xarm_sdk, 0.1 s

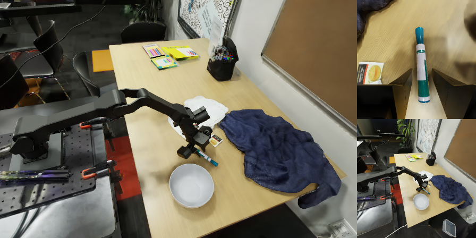R 595 -82 19, 37 -42 -83, -89 -43 -18, 33. Camera 266 -473 743, 31 62 -72, 93 -37 8
arm.set_servo_cartesian([594.6, -81.9, 19.3, -168.0, -32.0, -70.6])
arm.set_gripper_position(325)

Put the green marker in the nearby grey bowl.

arm.set_servo_cartesian([594.6, -81.9, 16.9, -168.0, -32.1, -70.6])
arm.set_gripper_position(81)
